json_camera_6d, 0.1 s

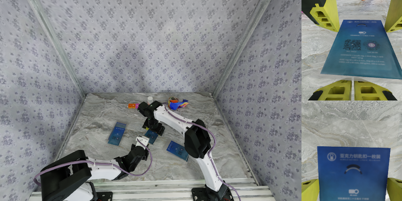R 18 196 820, 4 63 78, 89 33 -31, 75. L -33 260 773, 36 -28 89, 91 31 -27, 0. Camera 811, 1 -68 -73
{"right": {"position": [0.018, 0.196, 0.820], "rotation": [0.450, -0.704, 0.550, 0.892, 0.327, -0.312], "gripper": 0.075}, "left": {"position": [-0.033, 0.260, 0.773], "rotation": [0.204, -0.906, -0.371, 0.911, 0.314, -0.266], "gripper": 0.000}}

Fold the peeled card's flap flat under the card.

{"right": {"position": [0.017, 0.196, 0.820], "rotation": [0.445, -0.705, 0.552, 0.895, 0.325, -0.307], "gripper": 0.065}, "left": {"position": [-0.023, 0.255, 0.774], "rotation": [0.224, -0.895, -0.385, 0.889, 0.349, -0.295], "gripper": 0.000}}
